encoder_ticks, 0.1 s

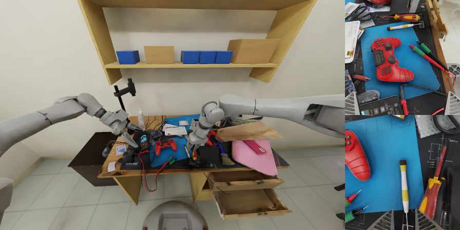R joints 33 -55 -100 -115 152 -34 -63, 450 -102 88, 11 14 -98, 16 -98 -12, 26. L joints 7 76 48 -93 -31 8 -78, 483 239 164, 0 -64 -77, -100 0 0, 119. Base. Camera 58 25 647, 81 -1 -58, 0 -100 0
2429,1421,915,735,3781,1666,1330,26,2127,2910,2597,992,1699,2135,1159,119,0,0,2048

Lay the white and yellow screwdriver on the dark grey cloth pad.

2520,1574,775,844,3758,1700,1372,26,2127,2910,2597,992,1699,2135,1159,119,0,0,2048
